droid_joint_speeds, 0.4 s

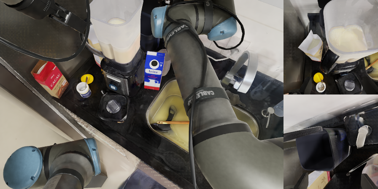R joints -49 -132 -55 -57 109 59, 687 236 415, 11 50 -86, -21 -83 -51, 87. L joints -45 -54 -111 -85 71 41, 374 363 581, 48 0 -88, 0 -100 0, 88. Camera 146 -5 939, 37 24 -89, 55 -84 0

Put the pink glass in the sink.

[0.00, -0.22, 0.38, -0.87, -0.05, 0.40, 0.00, 0.00, 0.00, 0.00, 0.00, 0.00, 0.00, 0.00]
